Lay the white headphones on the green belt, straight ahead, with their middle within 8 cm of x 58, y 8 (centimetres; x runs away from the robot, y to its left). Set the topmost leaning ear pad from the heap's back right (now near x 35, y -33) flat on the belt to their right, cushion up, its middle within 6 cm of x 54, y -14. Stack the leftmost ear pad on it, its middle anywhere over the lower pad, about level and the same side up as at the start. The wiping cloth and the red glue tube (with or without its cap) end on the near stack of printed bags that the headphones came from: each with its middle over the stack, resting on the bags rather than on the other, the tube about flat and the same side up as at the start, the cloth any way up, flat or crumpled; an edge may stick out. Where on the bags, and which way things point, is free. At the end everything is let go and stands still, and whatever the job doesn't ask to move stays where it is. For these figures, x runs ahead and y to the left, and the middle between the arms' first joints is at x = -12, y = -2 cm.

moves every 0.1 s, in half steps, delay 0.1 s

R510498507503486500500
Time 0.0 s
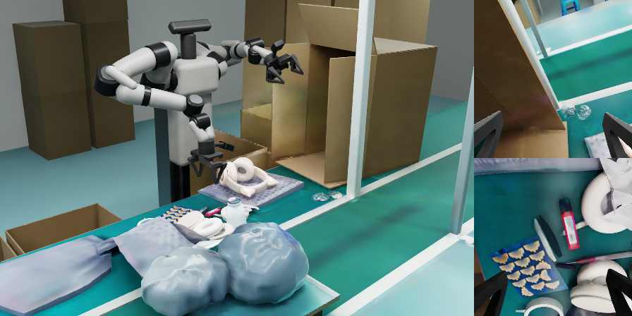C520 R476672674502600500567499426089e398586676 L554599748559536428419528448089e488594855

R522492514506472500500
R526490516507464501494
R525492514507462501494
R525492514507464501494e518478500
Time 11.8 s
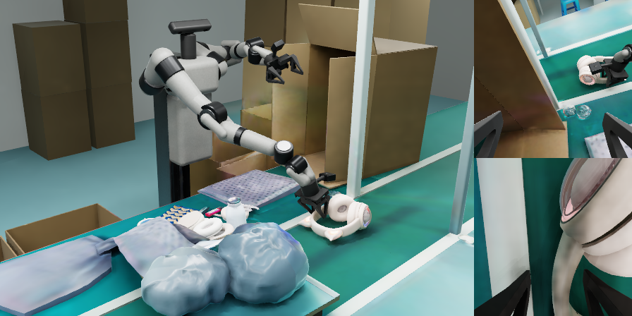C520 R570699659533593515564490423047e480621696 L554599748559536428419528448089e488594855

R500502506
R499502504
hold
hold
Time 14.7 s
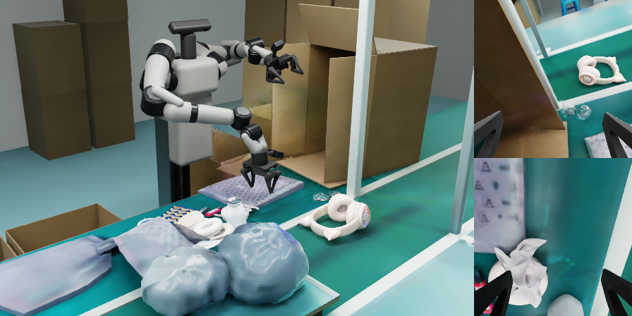C520 R519679668506600504575498434080e434601670 L554599748559536428419528448089e488594855

R466500508496498504509
R465504509496498504506
R471504506496498504500
R478502504
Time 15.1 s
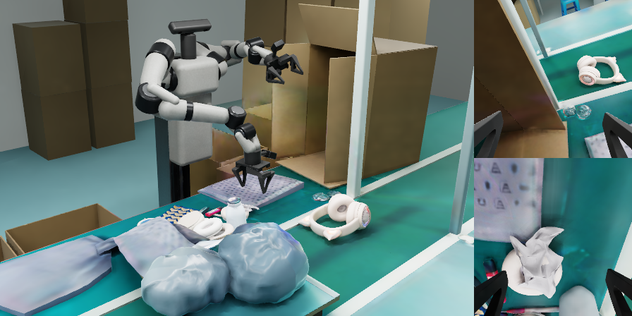C520 R514679669503600502576499435089e431599670 L554599748559536428419528448089e488594855

R483500504
R486500501496500502500
R487502502
R489500503499498501500
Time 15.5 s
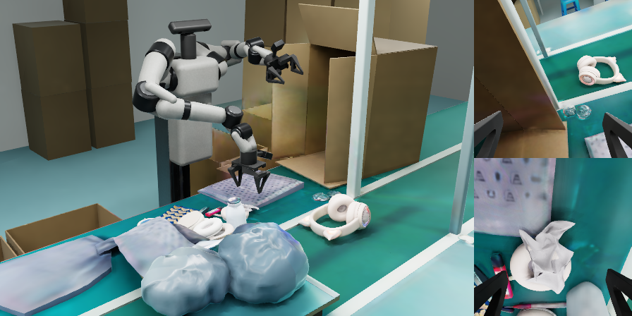C520 R510680670501600501576500435089e429598669 L554599748559536428419528448089e488594855

R489500503
R487502502499498501500
R492502503
hold
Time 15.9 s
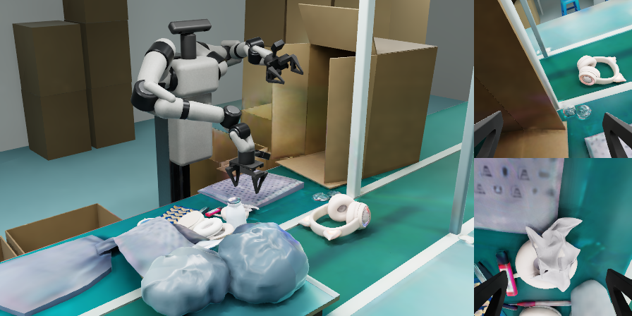C520 R508680671500600501577501436089e428597669 L554599748559536428419528448089e488594855

hold
hold
hold
R499516499
R499532499500502500500
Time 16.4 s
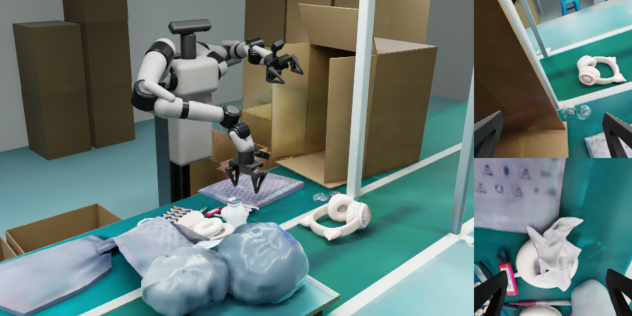C520 R508680671501600501577500436089e428598670 L554599748559536428419528448089e488594855

R497552500
R495562503
R497558506
R500550503
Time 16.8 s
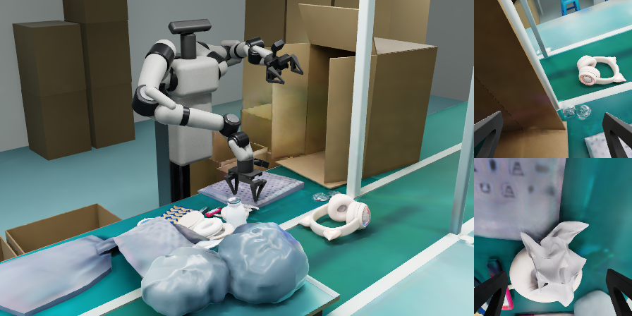C520 R507688670500600500576500435089e429602670 L554599748559536428419528448089e488594855

R503540503
R502534504
R502524504
R500518503
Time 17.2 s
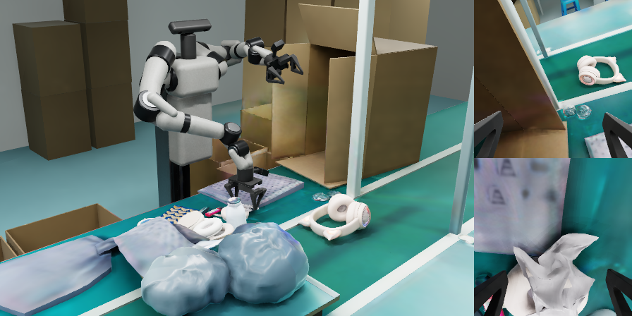C520 R507695670500600501576500435089e430606670 L554599748559536428419528448089e488594855

R501510501500500500495
R501506501500500500495
R501504501500500500495
R501504501500500500495
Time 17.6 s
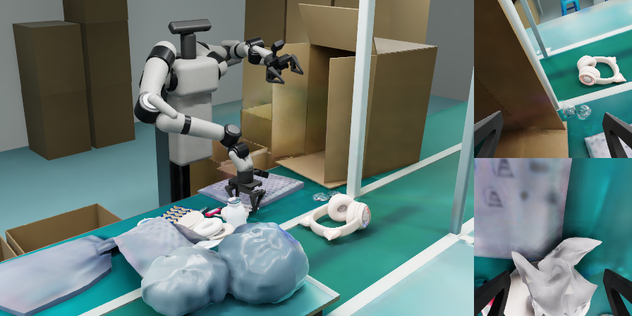C520 R508697670500600501576500435084e430607670 L554599748559536428419528448089e488594855

R501504501500500500495
R500502500500500500495
R500502500500500500495
R500502500499500501495
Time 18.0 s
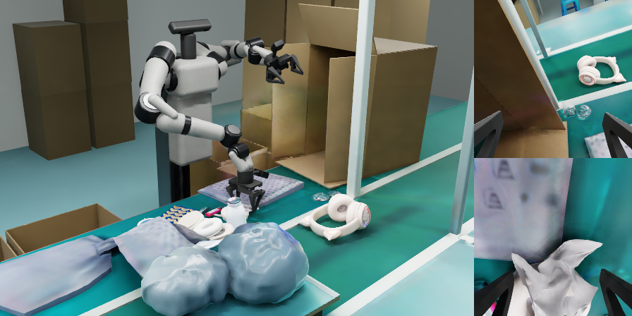C520 R508697670500600501576500435075e431608670 L554599748559536428419528448089e488594855

R500500500500500500495
R500500503500500500495
R499500499500500500495
R500500500500500500495
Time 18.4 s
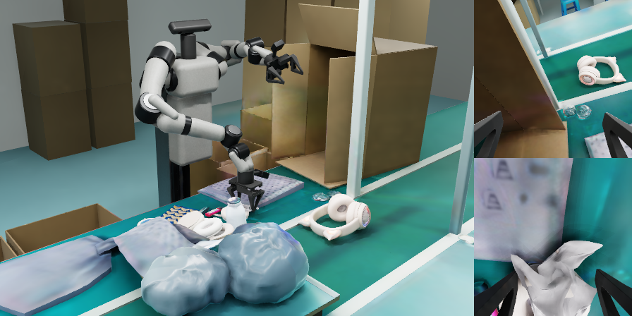C520 R508697670500600500576500435068e431608671 L554599748559536428419528448089e488594855

R500500500500500500495
R500500500500500500495
R500500500500500500495
R500500500500500500495
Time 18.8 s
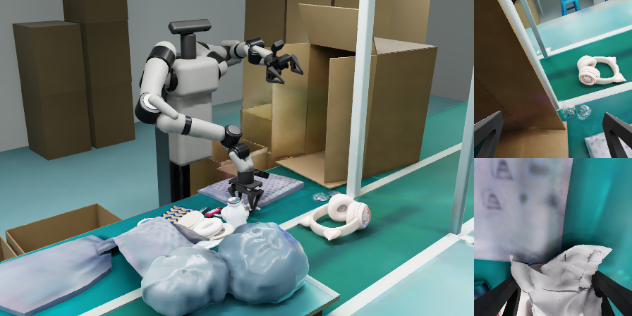C520 R508697670500600500576500435062e431608671 L554599748559536428419528448089e488594855

R500500500500500500495
R500500500500500500495
R500486500500500500508
R500472500
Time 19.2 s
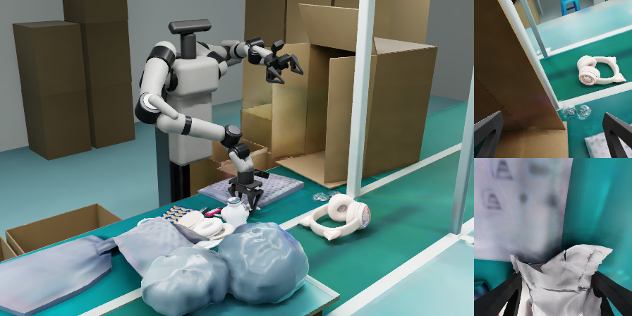C520 R508697670500600500576500435062e431607670 L554599748559536428419528448089e488594855

R502446504
R500430508
R508420521
R512418532
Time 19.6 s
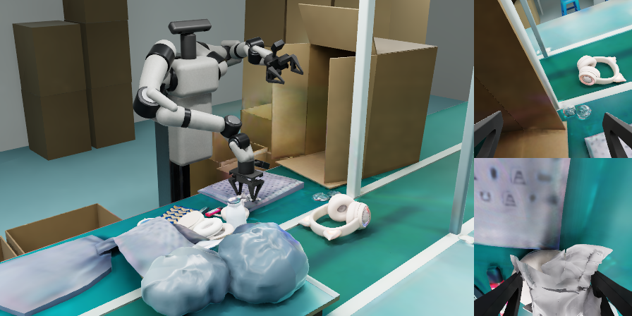C520 R509685672501600500576499435061e430602670 L554599748559536428419528448089e488594855

R508448524
R503480508
hold
R496502502
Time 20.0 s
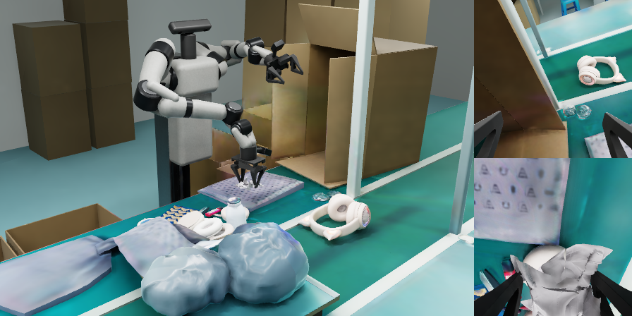C520 R511678675502600499577498436061e430597670 L554599748559536428419528448089e488594855

R496502502
R496502502
hold
hold
hold
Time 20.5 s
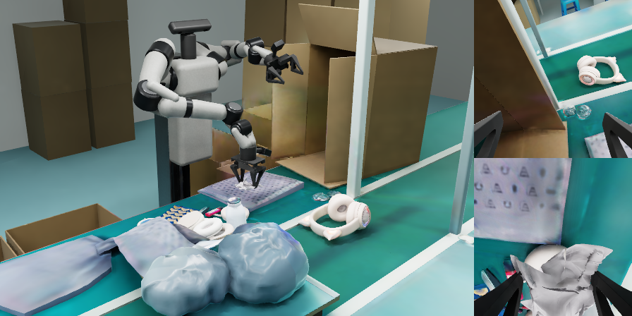C520 R510678675501600500576499436061e431598670 L554599748559536428419528448089e488594855

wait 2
R505506515
R513512533
R523520558
R531522568
R529520561
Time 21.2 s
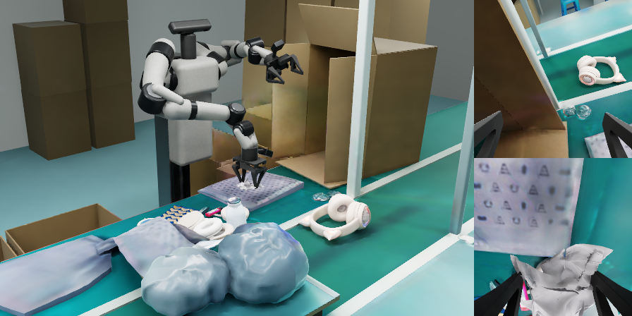C520 R512682684499600501575501434061e436602671 L554599748559536428419528448089e488594855

R529520558
R529522558
R526520552
R528522552
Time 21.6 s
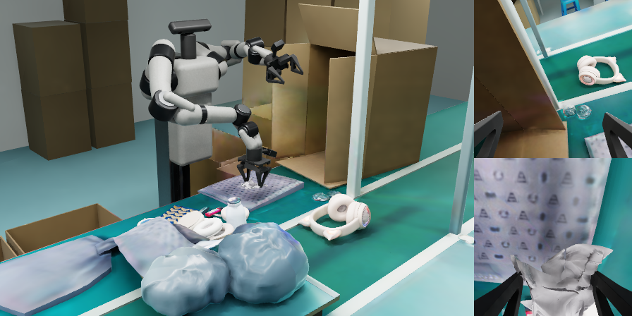C520 R516686695499600501576502435061e443607673 L554599748559536428419528448089e488594855

R529522542
R520520534
R520516531
R522516520
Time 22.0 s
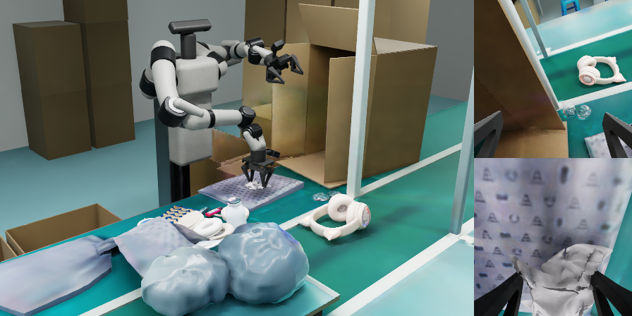C520 R520690703499600502576502435061e449613676 L554599748559536428419528448089e488594855

R518518519
R515510516
R512506511
R512508508
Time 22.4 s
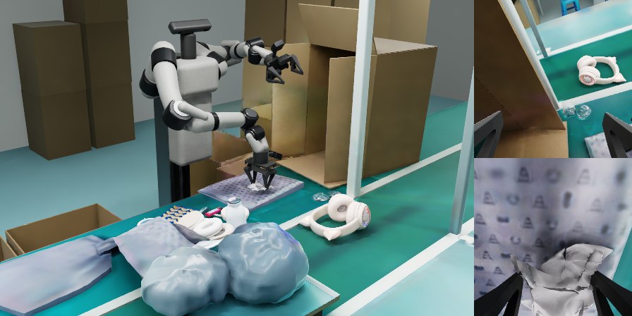C520 R522693707499600502576502435061e452616678 L554599748559536428419528448089e488594855

R510508509
R510506507
R512504505
R510506504
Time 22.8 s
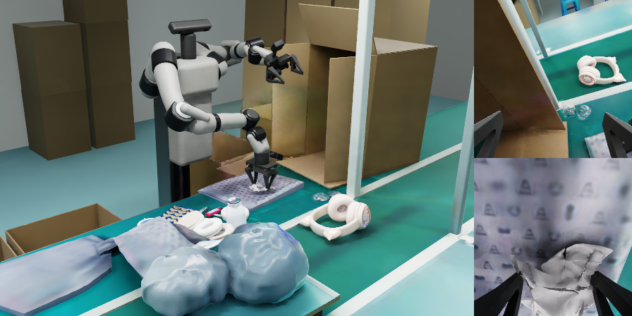C520 R523694708499600502576502435061e454617679 L554599748559536428419528448089e488594855

R510506507e512496505
R509504505e512494505
R506500503497498497529
R507496498497498497529
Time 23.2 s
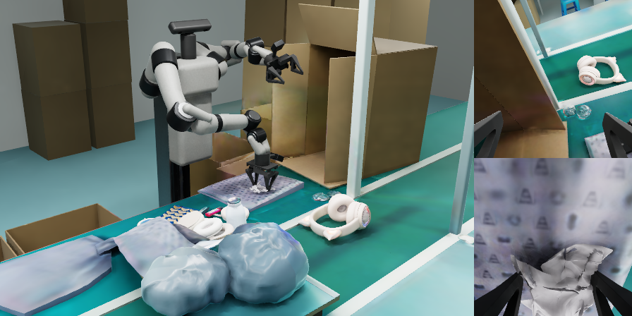C520 R524696710499600501576501435066e455617680 L554599748559536428419528448089e488594855

R504498498499500499518
R506496500
R504496498
R504498498
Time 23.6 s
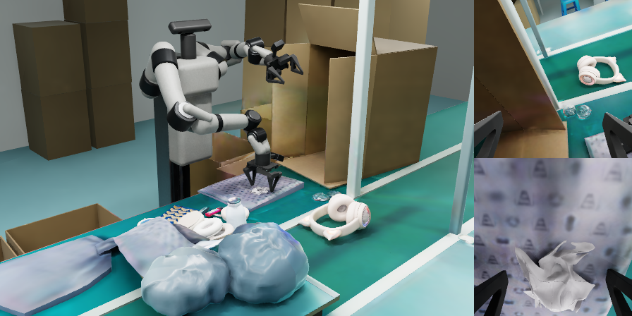C520 R524695710500600501576501435089e456617680 L554599748559536428419528448089e488594855

hold
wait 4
R500478500
R500458500
R491424492
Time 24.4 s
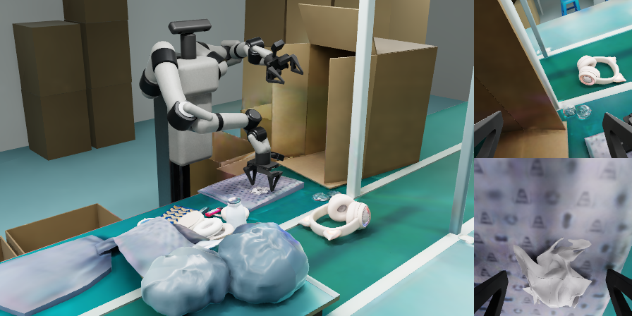C520 R524692710500600500576500435089e455614679 L554599748559536428419528448089e488594855

R481406485
R472424456498510496496
R462456444498518493500
R447480436500522494500
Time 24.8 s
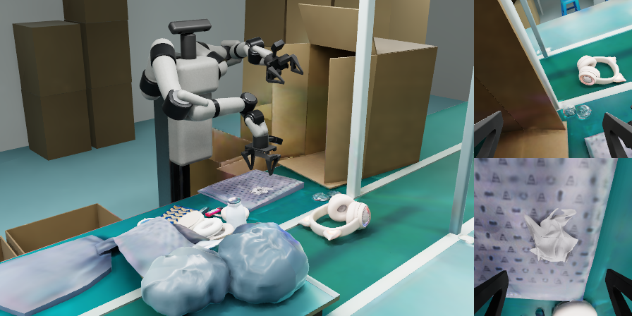C520 R522677705503600500574497433086e451606675 L554599748559536428419528448089e488594855

R462494461501514499500
R467496462501514496495
R465492455500520492495
R447496436500526492500e424502486
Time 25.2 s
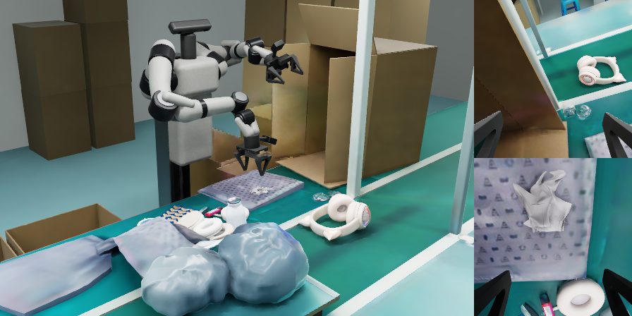C520 R514674695508600499565494424080e439607671 L554599748559536428419528448089e488594855

R461504457501518496500e449496492
R467498459501516496495
R468492455501518493495
R451496440500524492500
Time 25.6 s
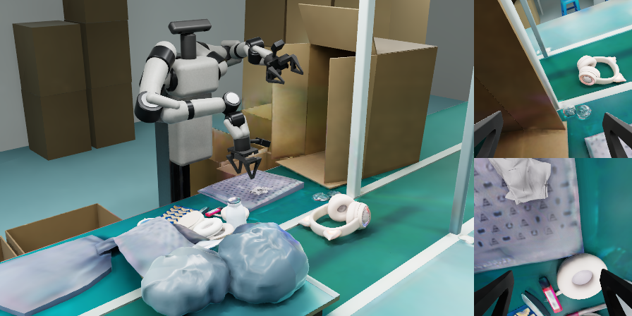C520 R507673685513599497553491416075e427607670 L554599748559536428419528448089e488594855

R459504458501516496500
R461506465503516497495
R462496455501520493495
R453496439500524492500e432490507
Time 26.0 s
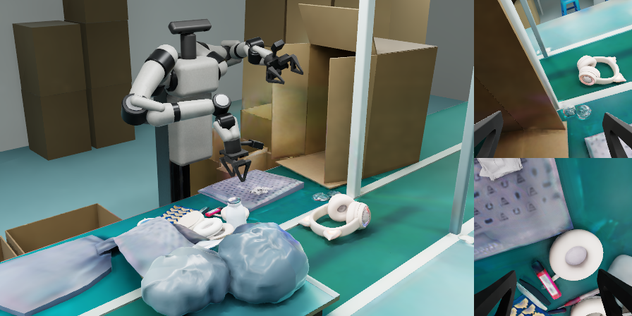C520 R501672677517599496543489410071e418608670 L554599748559536428419528448089e488594855

R458506463501516496500e453480504
R462502461501516496495
R463496448500520492495
R451500438498524493495
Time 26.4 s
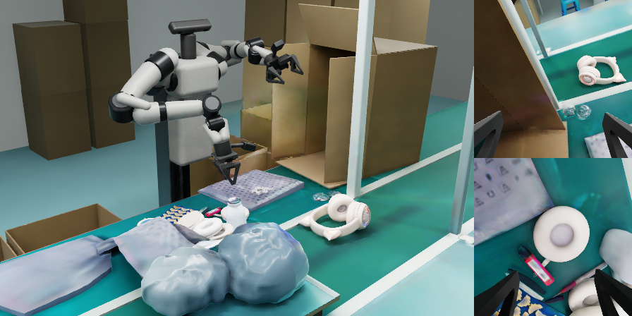C520 R494671667521597493529487405066e408607671 L554599748559536428419528448089e488594855

R461510468503514497500e465476506
R466510469503514497495e471464506
R464498447498520493495
R458496424495526490500
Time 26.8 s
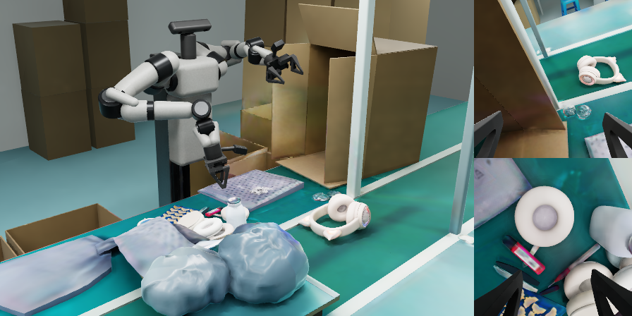C520 R488671659525596491517487402060e400603672 L554599748559536428419528448089e488594855

R465506458500516497500
R467516465503516497495e482470508
R472510451502520491495e485466508
R459506431498524493500
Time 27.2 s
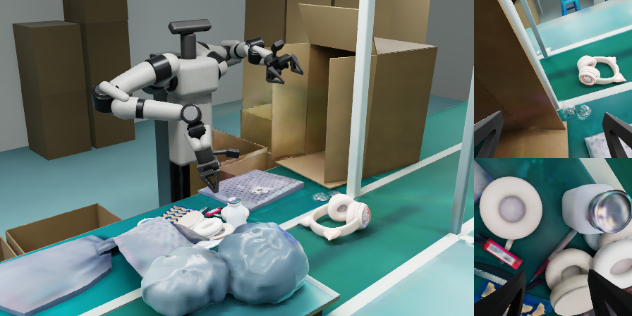C520 R482672649529595488503486401055e395599674 L554599748559536428419528448089e488594855

R472504453498516496500
R481506467498512496495
R483510474501512496495
R481508467500512497500
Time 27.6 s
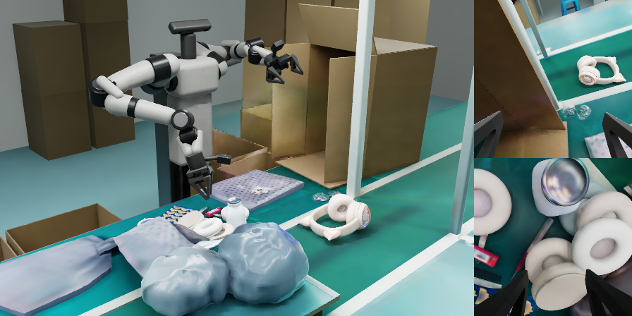C520 R478673640531594484491486401050e393595675 L554599748559536428419528448089e488594855

R483506471500510497500
R489504479500506497500
R491504484500506497500
R491502486
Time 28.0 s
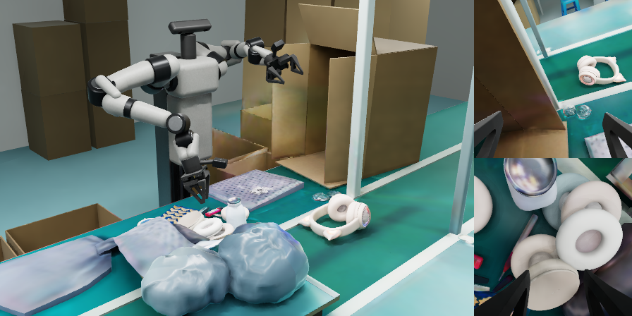C520 R475674635532593482485486402048e392595675 L554599748559536428419528448089e488594855

R491504489499504499500
R494504489499504499500
R494504489501504499500
R494502489501504499500
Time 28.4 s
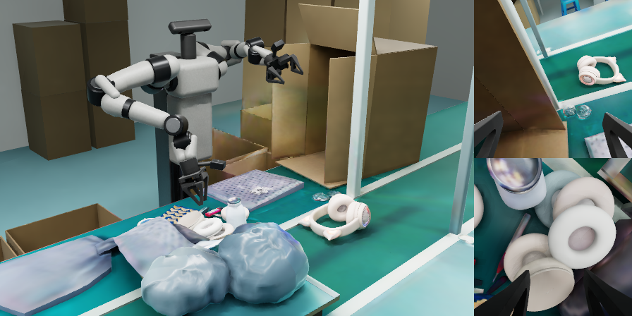C520 R474675633532593480482485403048e392595676 L554599748559536428419528448089e488594855

R497500492
hold
hold
hold
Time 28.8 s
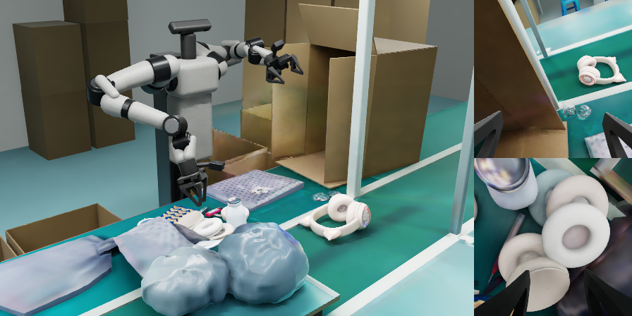C520 R473674631532592479480485403048e392595675 L554599748559536428419528448089e488594855

hold
R506516500500500500500
R511530499496500502500
R518546498
R522554496497500503500
